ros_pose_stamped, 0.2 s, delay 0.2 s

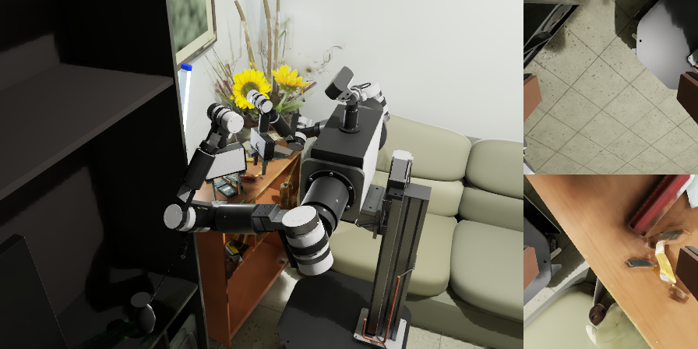R 414 -233 86, 7 7 -100, 74 -67 0, 74. L 332 247 300, -8 0 -100, -72 -69 5, 74. Camera -254 1393 1252, 31 -77 -56, -93 -37 0
right_pose: {position: {x: 0.4138, y: -0.2330, z: 0.0860}, orientation: {x: -0.914, y: -0.403, z: -0.046, w: 0.018}}
right_gripper: {position: 0.0740}
left_pose: {position: {x: 0.3323, y: 0.2472, z: 0.2996}, orientation: {x: 0.920, y: -0.391, z: -0.035, w: 0.014}}
left_gripper: {position: 0.0740}

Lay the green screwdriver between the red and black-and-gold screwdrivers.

right_pose: {position: {x: 0.4147, y: -0.2101, z: 0.0849}, orientation: {x: -0.899, y: -0.436, z: -0.043, w: 0.017}}
left_pose: {position: {x: 0.3422, y: 0.2340, z: 0.2819}, orientation: {x: 0.914, y: -0.406, z: -0.024, w: 0.008}}
